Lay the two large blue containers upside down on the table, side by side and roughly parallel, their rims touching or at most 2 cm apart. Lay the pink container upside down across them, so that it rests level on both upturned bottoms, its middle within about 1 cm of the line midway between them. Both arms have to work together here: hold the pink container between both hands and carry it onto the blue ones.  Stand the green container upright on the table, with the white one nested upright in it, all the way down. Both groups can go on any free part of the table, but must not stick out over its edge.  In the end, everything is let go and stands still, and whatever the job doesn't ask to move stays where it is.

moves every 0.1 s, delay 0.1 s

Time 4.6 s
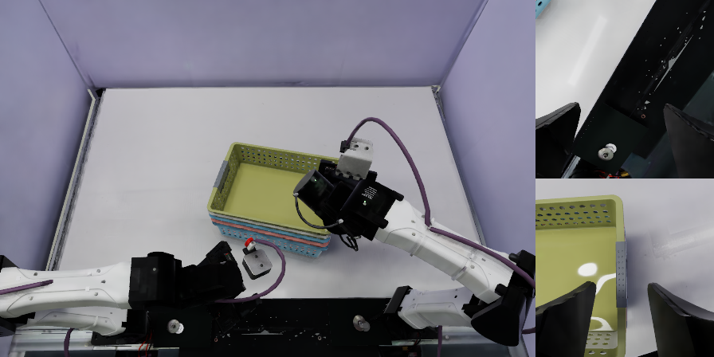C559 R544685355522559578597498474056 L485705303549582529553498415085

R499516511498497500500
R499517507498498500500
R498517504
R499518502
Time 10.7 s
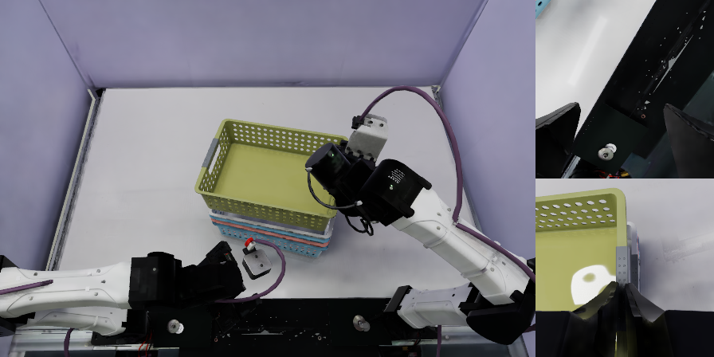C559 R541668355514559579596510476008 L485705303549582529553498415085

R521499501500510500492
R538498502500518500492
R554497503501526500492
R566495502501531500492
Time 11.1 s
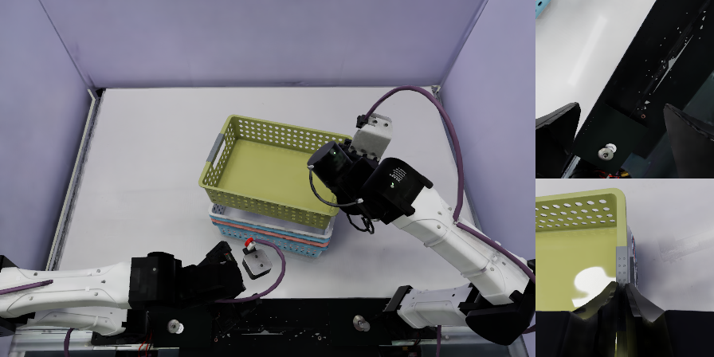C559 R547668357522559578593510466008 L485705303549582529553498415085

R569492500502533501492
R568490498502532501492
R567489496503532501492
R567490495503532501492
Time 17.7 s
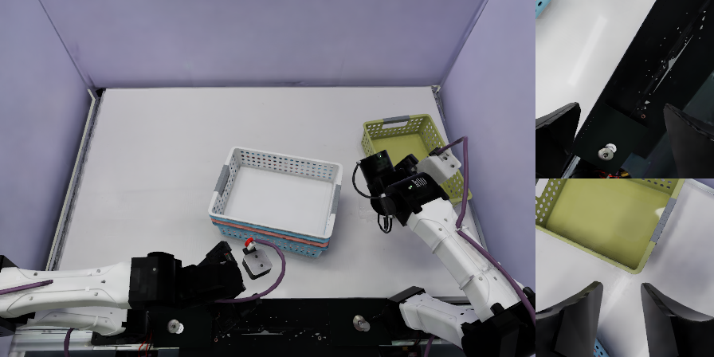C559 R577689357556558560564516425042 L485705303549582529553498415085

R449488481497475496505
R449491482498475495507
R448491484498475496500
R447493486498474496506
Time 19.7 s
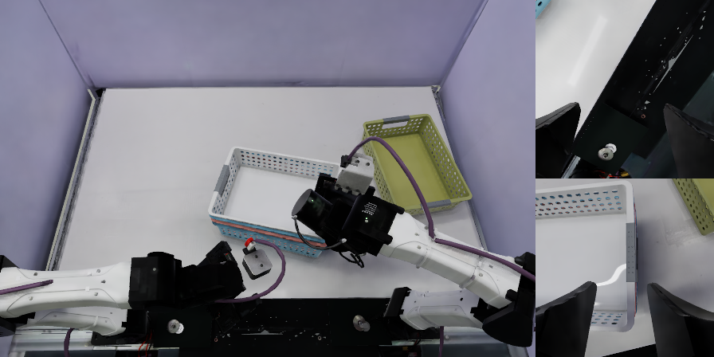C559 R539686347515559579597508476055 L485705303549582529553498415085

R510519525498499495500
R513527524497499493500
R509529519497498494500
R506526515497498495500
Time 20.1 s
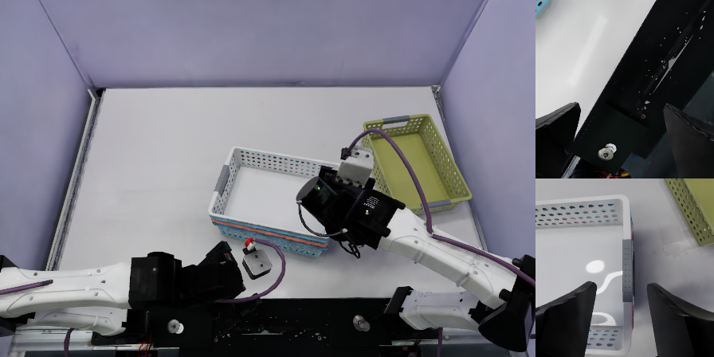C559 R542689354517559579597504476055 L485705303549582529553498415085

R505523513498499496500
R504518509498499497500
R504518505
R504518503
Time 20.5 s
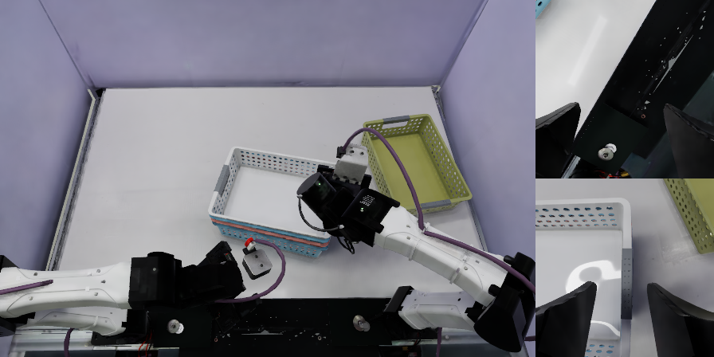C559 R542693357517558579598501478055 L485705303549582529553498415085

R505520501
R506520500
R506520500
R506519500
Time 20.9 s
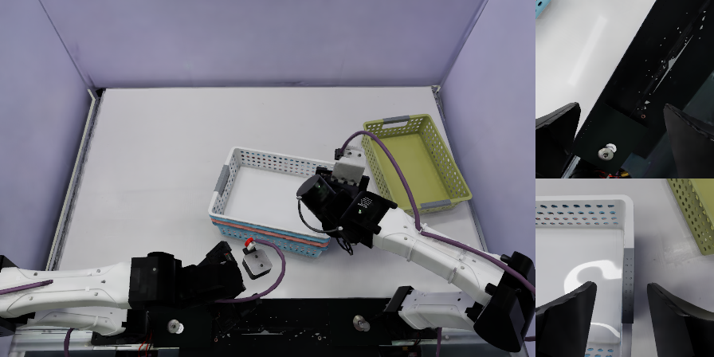C559 R542696357517558579598500479055 L485705303549582529553498415085

R506516500
R506513500
R506511500
R506511500
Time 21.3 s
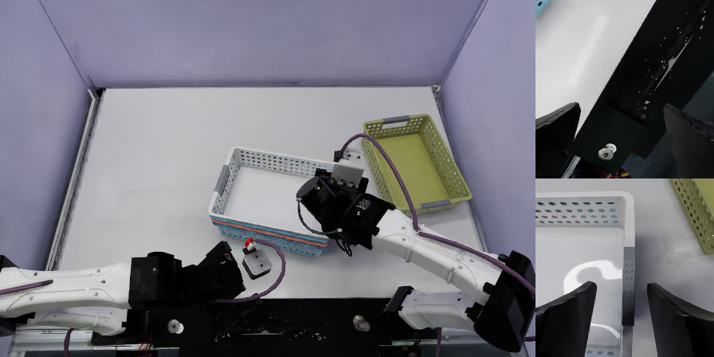C559 R542697358517558580598501479055 L485705303549582529553498415085

R506510499
R503506499
R501503500
hold
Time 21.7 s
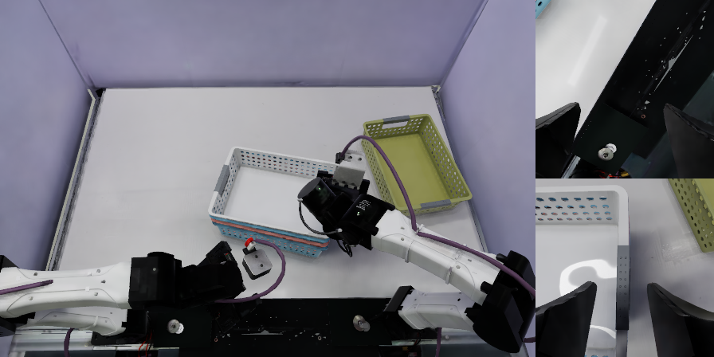C559 R544700357518559578598499478055 L485705303549582529553498415085

hold
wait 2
R500500500500500500460
R500500500500500500460
R500500500500500500460
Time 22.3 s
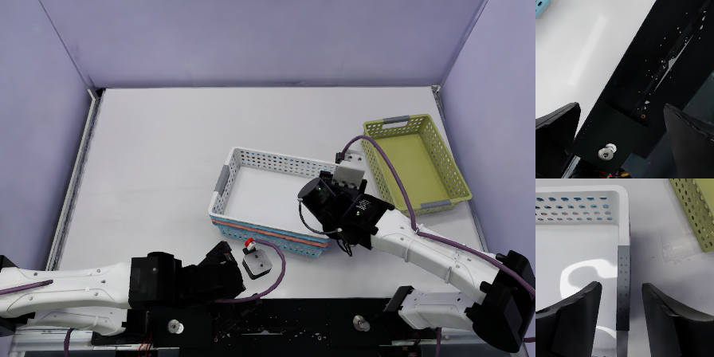C559 R544700358518560578597499478017 L485705303549582529553498415085

R500500500500500500483
R500500500500500500489
R501501499500500500491
R501501499500500500491
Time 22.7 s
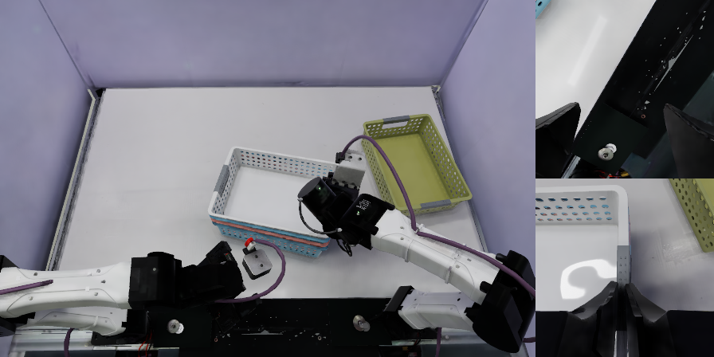C559 R544700358518560578597500478009 L485705303549582529553498415085

R501500499500500500491
R500491499
R500483500500500501491
R497467501501500506491
R495452502503500510491
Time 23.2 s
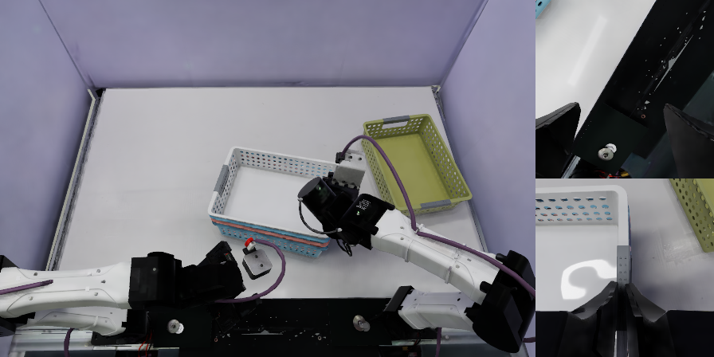C559 R543698358518560578597501477009 L485705303549582529553498415085

R495438500503500511491
R495430497503500510492
R495435491503500509492
R496445486503500507492
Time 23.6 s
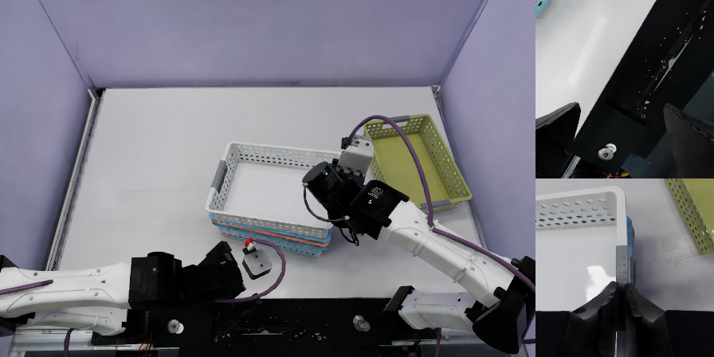C559 R542682358514560579597507478008 L485705303549582529553498415085

R499468486501501505492
R500481489501501503492
R499485495502502504492
R496483499504502506492
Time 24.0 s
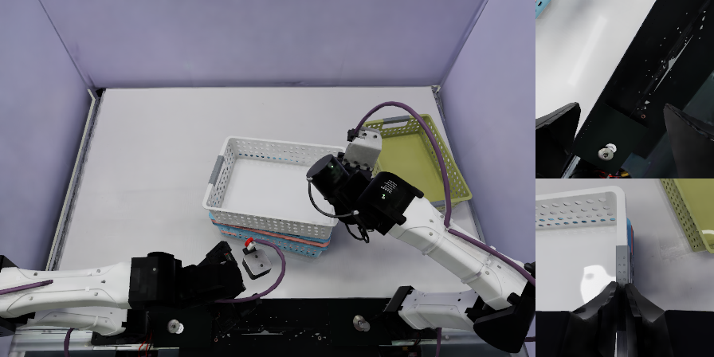C559 R544679355515562577597504478008 L485705303549582529553498415085

R494481501505502507492
R493481502506501507492
R493482503506501507492
R496488502504501505492
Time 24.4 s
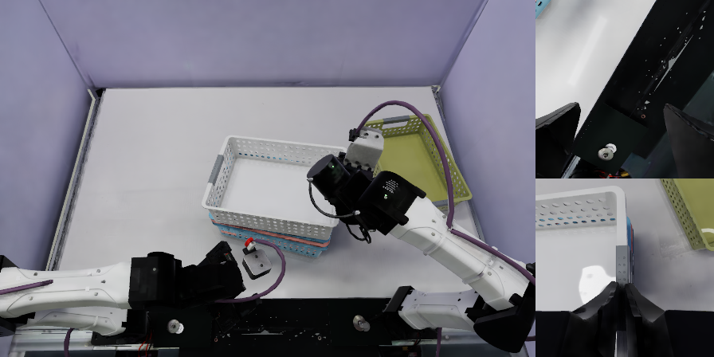C559 R543677354513561578597507478008 L485705303549582529553498415085

R499492502503501503492
R500494502503501502492
R501495502
R500496502
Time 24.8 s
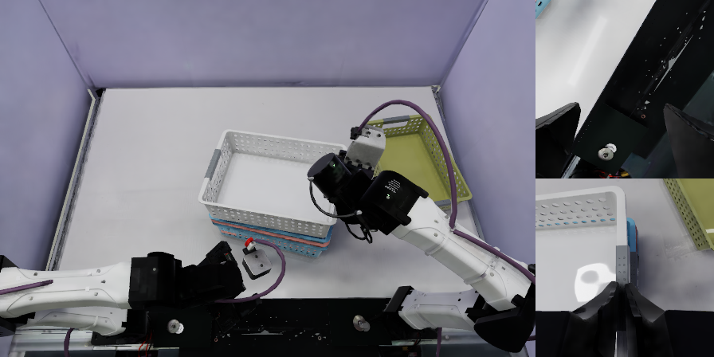C559 R542675355512560579597510477008 L485705303549582529553498415085

R500497502
R499499502
hold
hold
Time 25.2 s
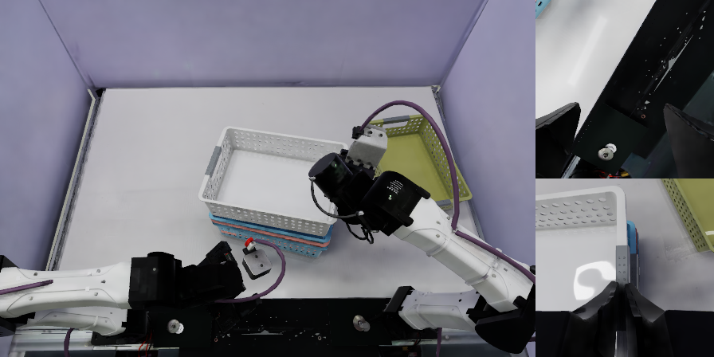C559 R542674355512559580597511477008 L485705303549582529553498415085

hold
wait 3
R510500501500505499492
R520499502500510499492
R537498504500518500492
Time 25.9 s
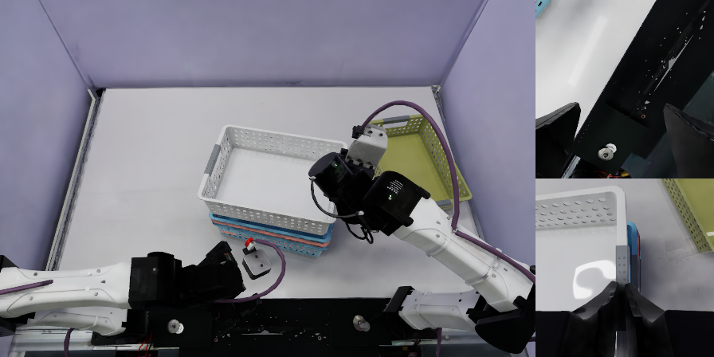C559 R542674355512559580596512476008 L485705303549582529553498415085

R552497505500525500492
R563495506500531499492
R565493504500532499492
R564494503499532499492
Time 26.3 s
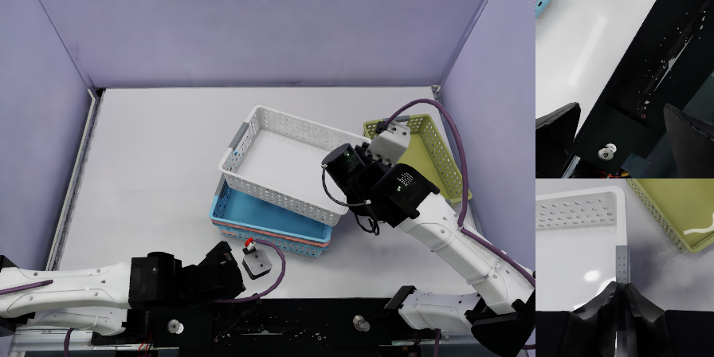C559 R554672358529558576589514456008 L485705303549582529553498415085

R564497502498532499492
R563499502497532498492
R562501502497531498492
R560502502497531498492
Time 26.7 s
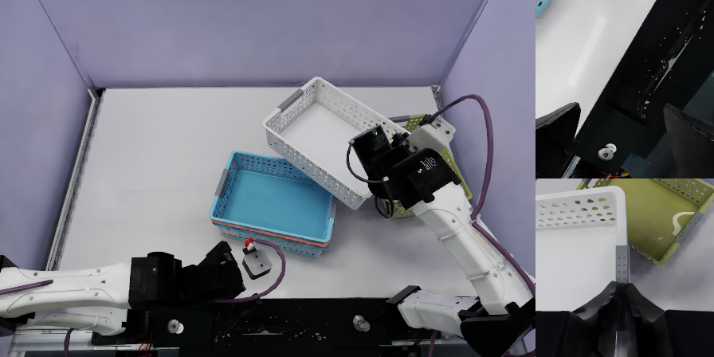C559 R575669362553557563567517428008 L485705303549582529553498415085

R560503501497531498492
R561511501497531498492
R563520501497530499492
R561539501496528499492
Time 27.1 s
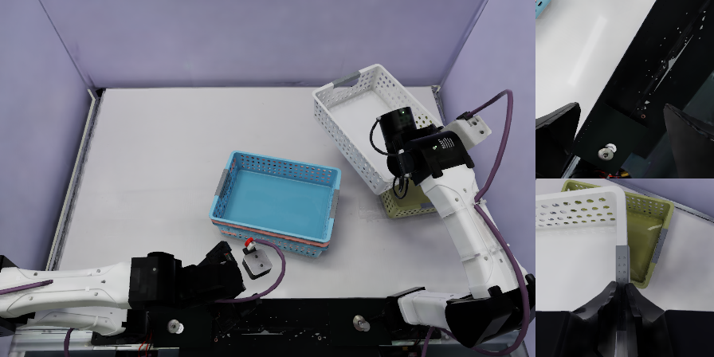C559 R593670363569557544542518411008 L485705303549582529553498415085

R557556503497525499492
R544563504496519499492
R534558506497514500492
R520535507500508500492
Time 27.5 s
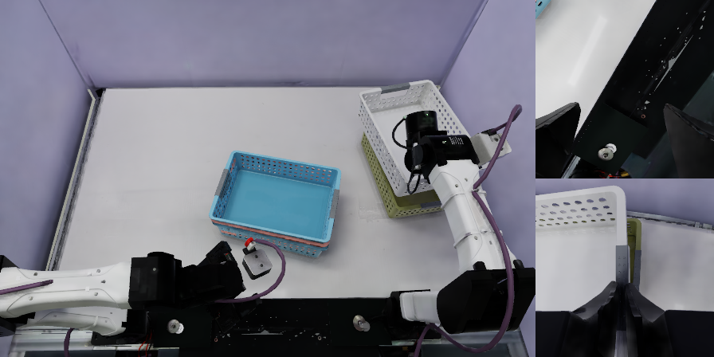C559 R608685363577558525521513403008 L485705303549582529553498415085

R512518506502505500492
R506510503
R504510499
R504512495496502500492
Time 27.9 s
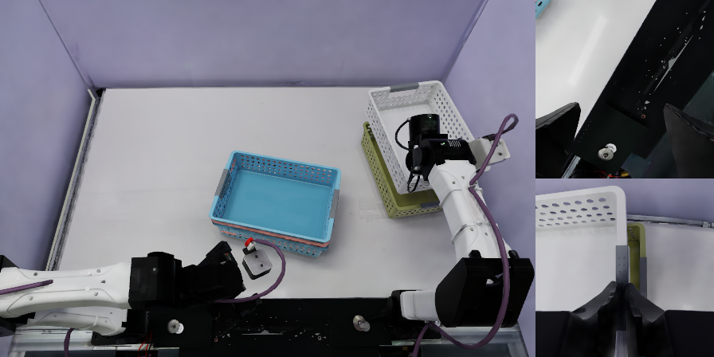C559 R610687366578557526519519404008 L485705303549582529553498415085

R504512494495502500492
R504512494495502500492
R503509495496501500492
R501506496
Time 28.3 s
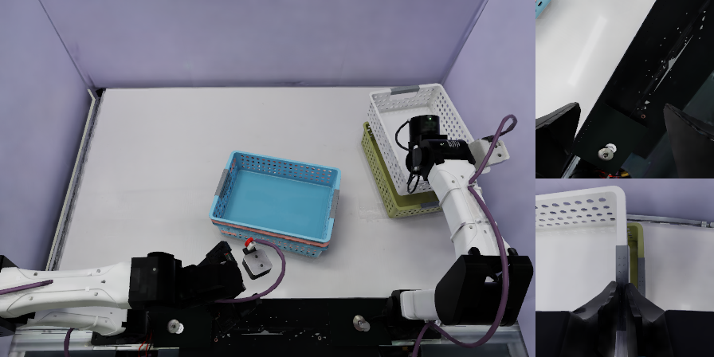C559 R611690365578558524518516403008 L485705303549582529553498415085

R500502497
hold
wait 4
R500503497 L504491507501504499500
R501508494 L507482515502508498500
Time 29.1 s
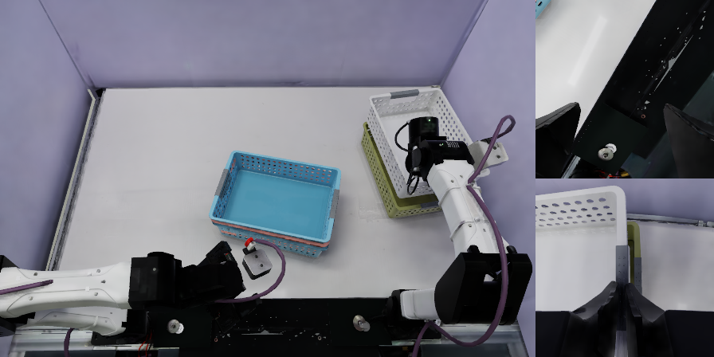C559 R611690365578558523517515403008 L485705303549582529553498415085

R501515494 L512471522503513497500
R501517497 L515463527503517496500
R501516501504500500492 L516462526504521496500
R501516504505500500492 L515464524504524497500
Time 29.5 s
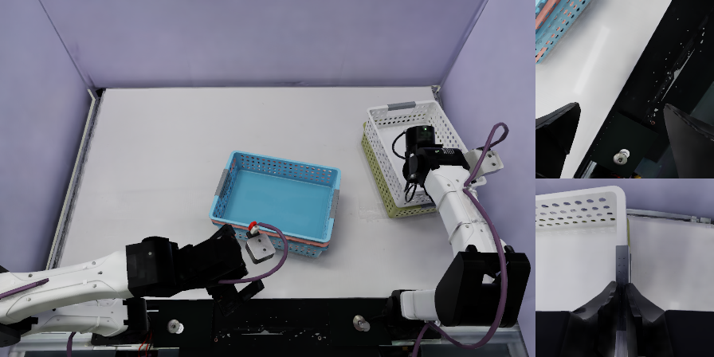C559 R611698362578559520517510402008 L489696313555579528546500411085

R501516506506500500492 L514466522504525498500
R501515506505500500492 L513469520503525498500
R500518507505500500492 L514472522503526498500
R500521506505500500492 L514475523503528497500
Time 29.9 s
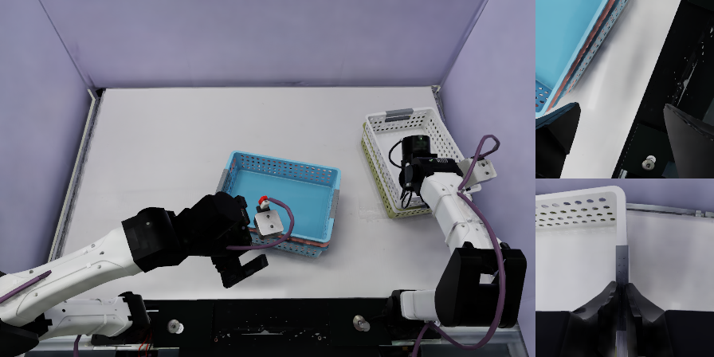C559 R611704362578559521517512402008 L494685323562576522530503405085

R500519506504500500492 L512481517502525498500
R500518506503500500492 L514485519503527497500
R500516506 L516486520503529496500
R500513506 L513489516502524496500
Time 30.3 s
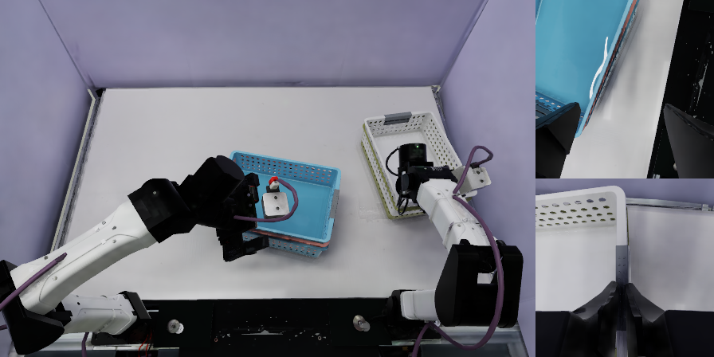C559 R611710362578558522517514402008 L498680332566574513511507401085

R500509505 L514490520502525495500
R500506504 L515491519502527494500
R500505503 L513490515501522494500
R500505503 L512493513501520494500
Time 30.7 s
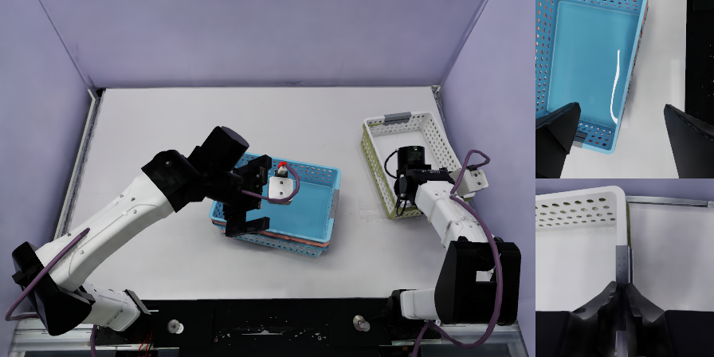C559 R611711362579558522516516403008 L502678343569572504493512401085

R500505502 L509494506500520495500
R500505502500499500526 L507492503499516495500
R499505502499499500526 L504493500498511496500
R499505501499499501524 L500497493497507497500
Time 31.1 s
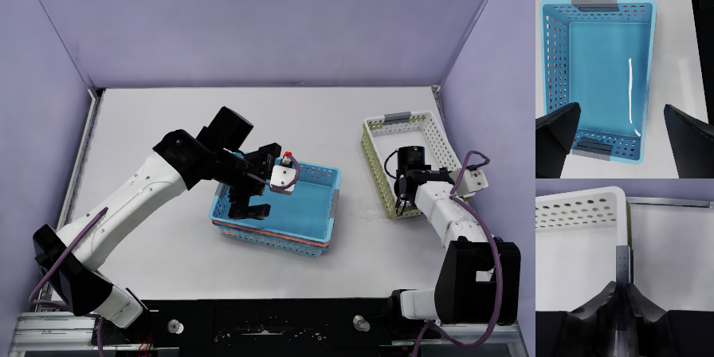C559 R612711364579557524516518403031 L504678347571571497481515403085

R499504497497499501500 L499496490496506497500
R499502496497499501500 L500496492496504497500
R499502495497499501500 L500496492496504497500
R499502495497499501500 L500496494496503498500
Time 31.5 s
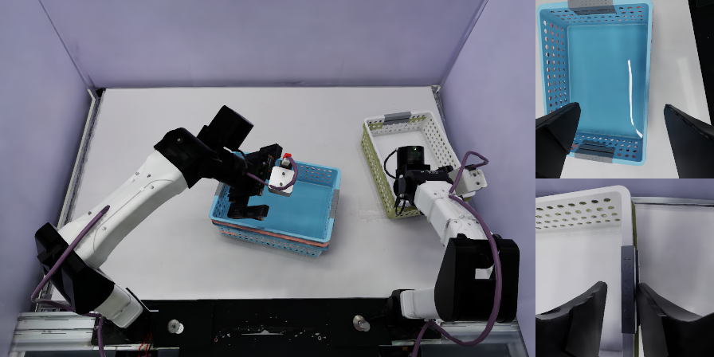C559 R612712364579557524516518403033 L504678345571570494478514403085

R499491496497499501509 L500496496497502498500
R498480496497499501509 L500497498
R498467498498499501523
R498456502501499501517 L500502500
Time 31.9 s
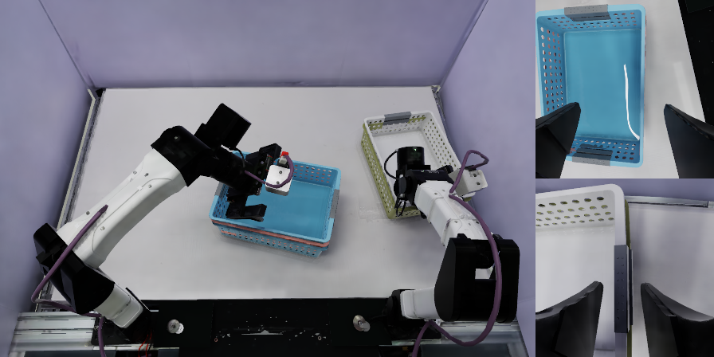C559 R612711363579558521516514402047 L504676344573568491476512404085

R498455502502499500512 L500502500
R498463499 L500502501
R498473497 L500502501
R498476498499499501510 L500502501
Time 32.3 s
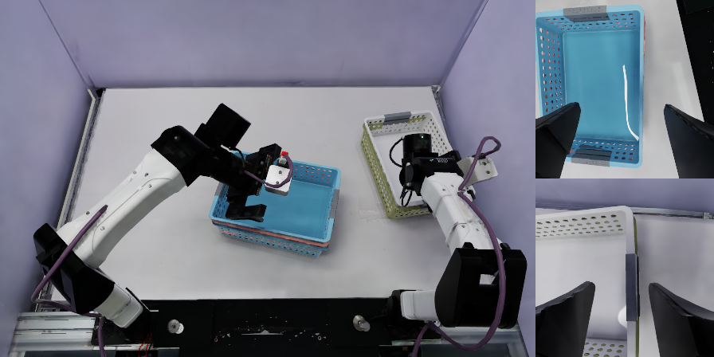C559 R612701364579557522516516403058 L504676344573568491476512404085

R498477499500499501510 L500502501
R499477500501499501507 L500502501
R499479500
R498480500
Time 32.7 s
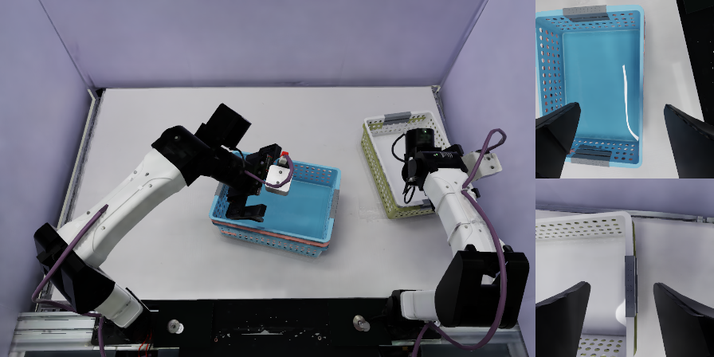C559 R612697363579558521516514402068 L504676344573568491476512404085

R498479501
R498479502
R498483502
R498486501
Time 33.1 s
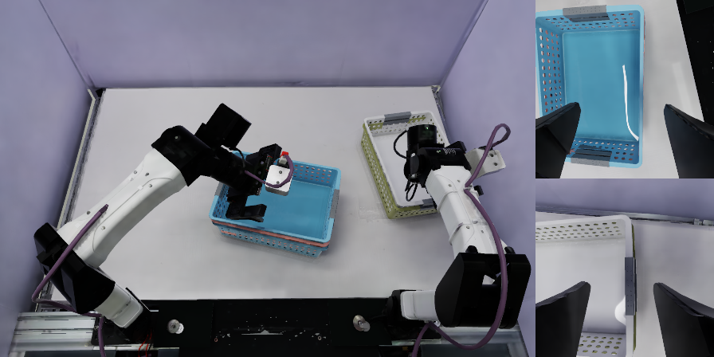C559 R612694363579558521516513402068 L504676344573568491476512404085

R498488501
R498488502
R498488503503499501500
R498488503503499501500
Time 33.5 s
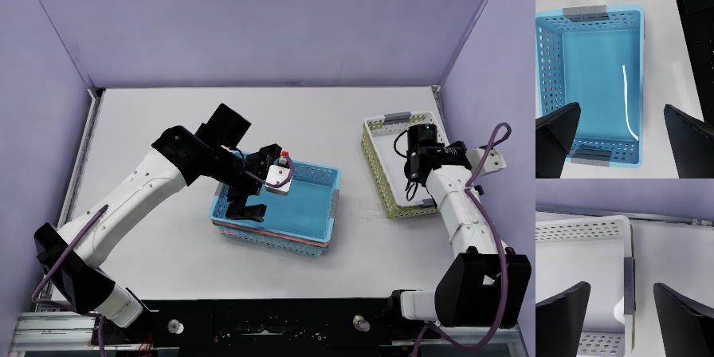C559 R612694363579558521516513402068 L504676344573568491476512404085

R498489503503499500500
R498493501
R499498500
hold
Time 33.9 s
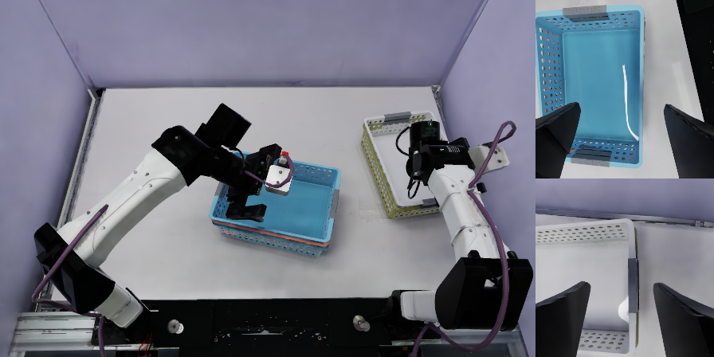C559 R612691363579557523517516403068 L504676344573568491476512404085

hold
hold
L500512498501499503494
L500523496502499506494
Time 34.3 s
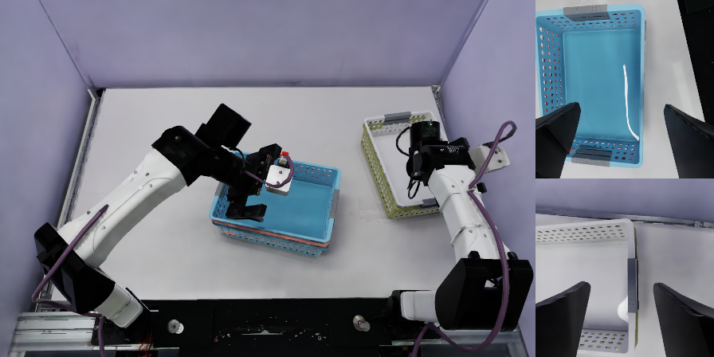C559 R612691363579557523517515403068 L504677345572568491477512404084

L500536494503499510484
L501538492504499511488
L502534493505499510492
L502535496506498509489
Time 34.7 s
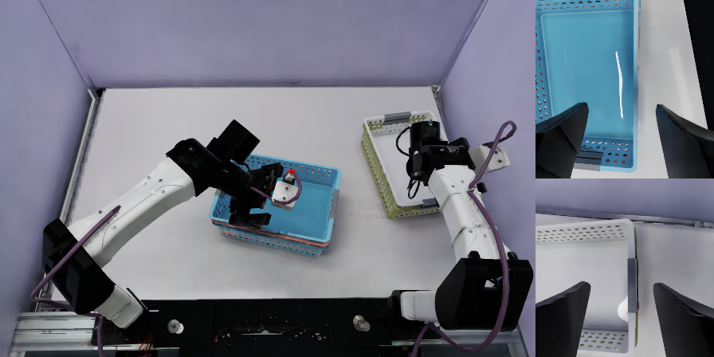C559 R612691363579557523517515403068 L504691342563577491475509404068

L502536497506497509490
L503535498506497509493
L504536501505497506500
L506535504504498504500
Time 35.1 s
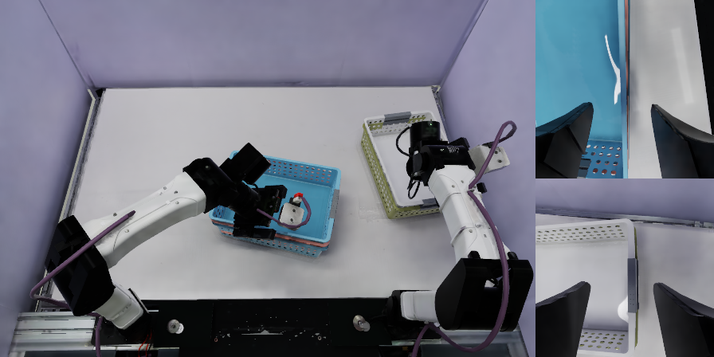C559 R612691363579557523517515403068 L503702340556583494475510404058

L505533505503498502500
L507528506503499501500
L508521505503499499500
L509516504502500498500
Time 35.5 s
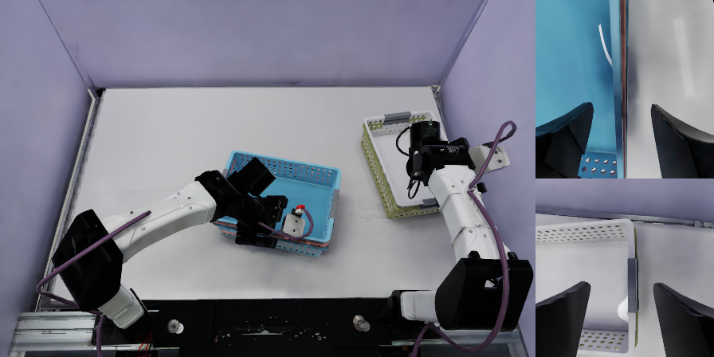C559 R612691363579557523517515403068 L503713341552586496476510404058

L508513503
L507510502
L506507501
L505506500
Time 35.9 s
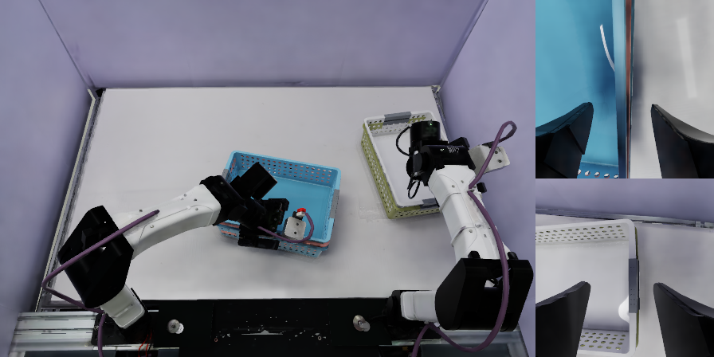C559 R612691363579557523517516403068 L504719342552585497476512404058

L504506500
L503507500
L503508499
L503507499
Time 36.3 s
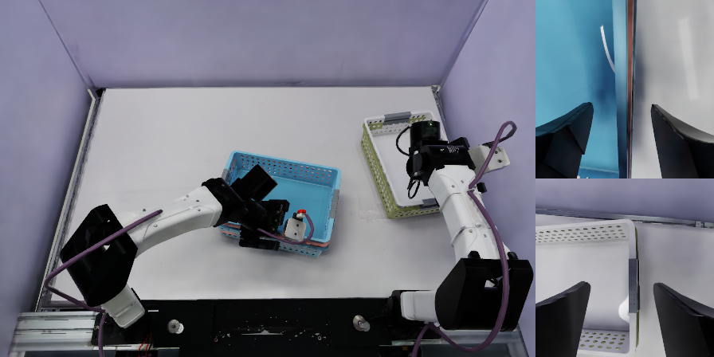C559 R612691363579557523517516403068 L504721343552585498476512404058

L503504499
L503501499
L502499499
L502499498
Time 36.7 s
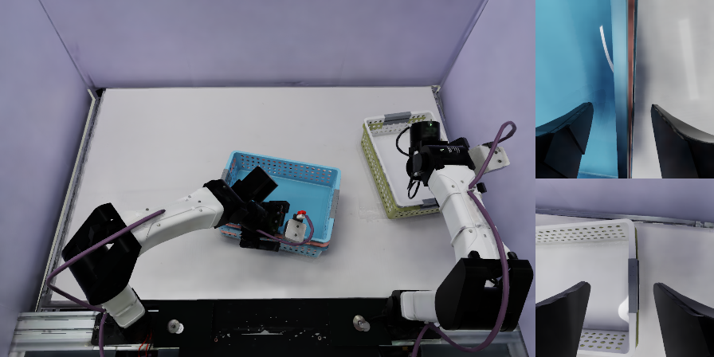C559 R612691363579557523517516403068 L505722343553585498476512404058

L501500498
L501499498
L501500498
L501500498
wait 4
L500500500500500500460
L500500500500500500460
L500500500500500500460
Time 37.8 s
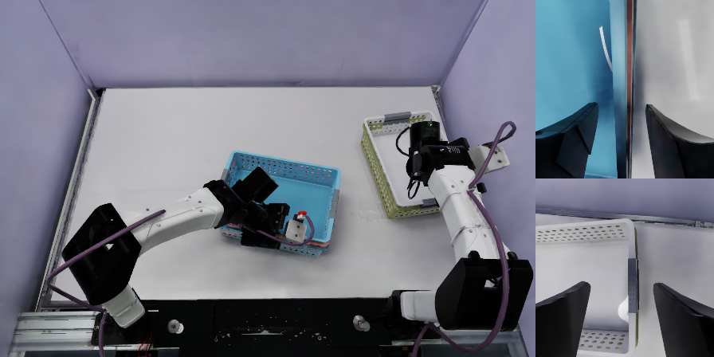C559 R612691363579557523517516403068 L505722343553585498476512404020

L500500500500500500479
L500499500500500500485
L499499501500499500493
L499500500500499500493
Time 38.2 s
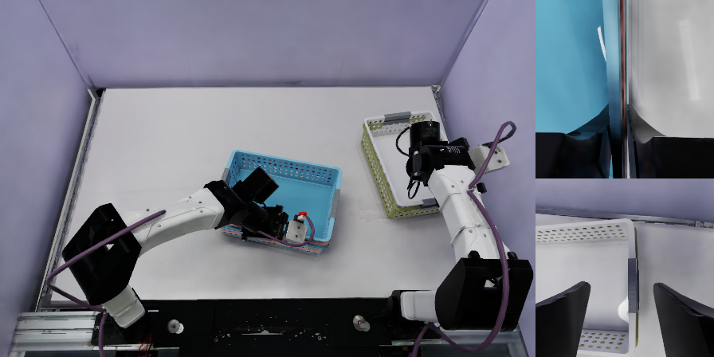C559 R612691363579557523517516403068 L505722342553585498476513404008

L499499500500499500493
L499487500
L499474500
L500456507500493498493
L501440514501486496493
L504439527503476492493
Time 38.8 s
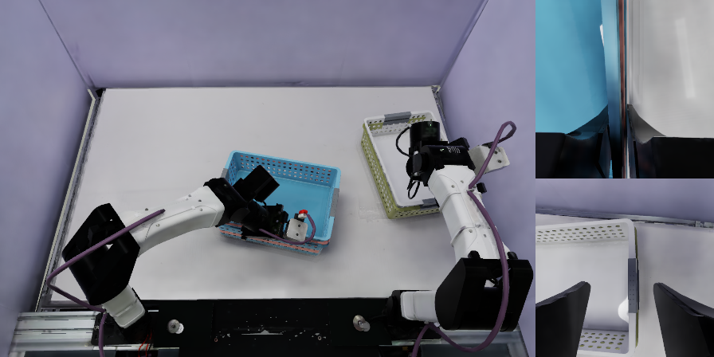C559 R612691363579557523517516403068 L505719342551586496478509403008

L506442538506468488493
L509444551509462483493
L512441559512459480493
L517435565514458475493
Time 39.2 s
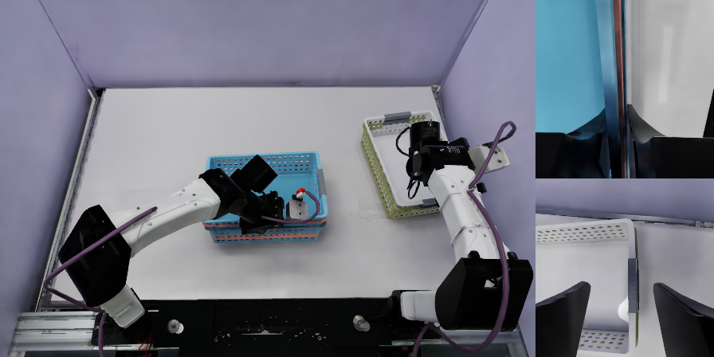C559 R612691363579557523517516403068 L502714345550587504506501400008

L521429567516458472493
L521422568516459469493
L521416568516459467493
L520410569517460465493
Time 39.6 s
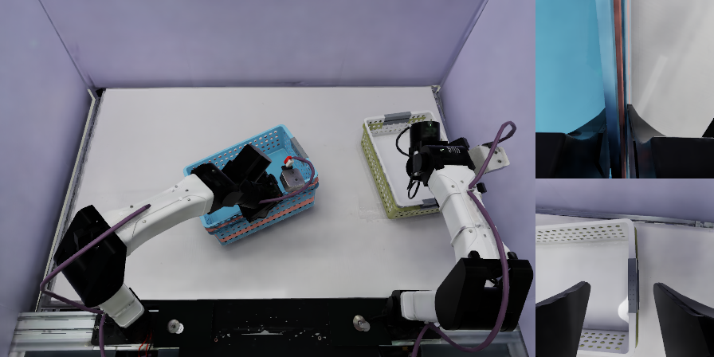C559 R612691363579557523517516403068 L504709356554580526548496412007

L519405569517460464493
L518401568518461462493
L516398567518462461493
L514398566518462459493
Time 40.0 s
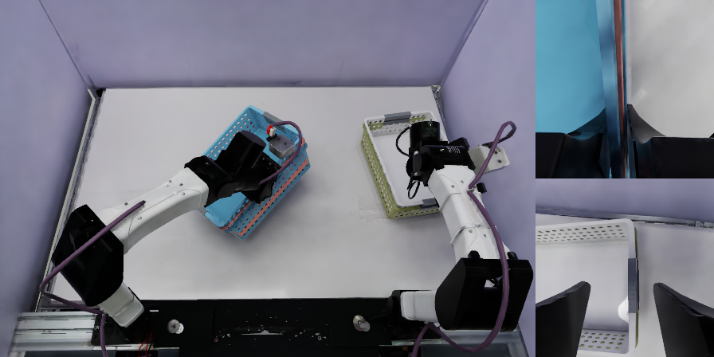C559 R612691363579557523517516403068 L506702366555572543572486432007

L512397565518463458493
L510399565519464456493
L510400563519465455493
L509406562519467453493
